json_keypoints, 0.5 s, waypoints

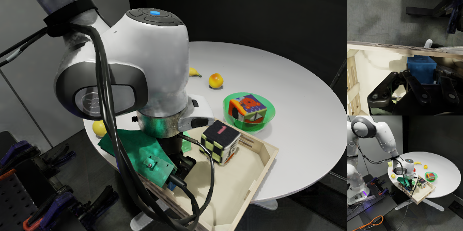R 390 -248 50, -1 1 -100, -7 100 1, 48. Camera 210 -436 461, 56 50 -66, 64 -77 -2
{"arm": {"points": [391.3, -248.8, 169.6, 392.4, -282.1, 49.4, 387.5, -214.0, 49.9]}}

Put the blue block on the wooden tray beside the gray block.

{"arm": {"points": [397.5, -254.2, 161.1, 398.3, -268.0, 41.1, 395.9, -239.8, 41.1]}}
